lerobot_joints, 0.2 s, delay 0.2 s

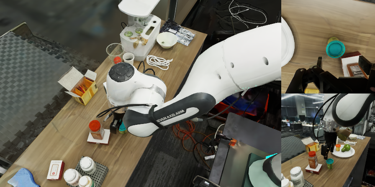R joints 10 23 2 -114 -4 143 2, 623 127 102, 10 0 -99, -19 98 -1, 75. Camera 372 400 851, 27 -48 -83, -87 -49 0
{"j1.pos": 9.5, "j2.pos": 22.9, "j3.pos": 2.2, "j4.pos": -114.4, "j5.pos": -3.7, "j6.pos": 142.6, "j7.pos": 2.4, "grip.pos": 92}

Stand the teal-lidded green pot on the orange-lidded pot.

{"j1.pos": 9.6, "j2.pos": 21.9, "j3.pos": 1.5, "j4.pos": -116.8, "j5.pos": -2.0, "j6.pos": 145.2, "j7.pos": 0.5, "grip.pos": 91}
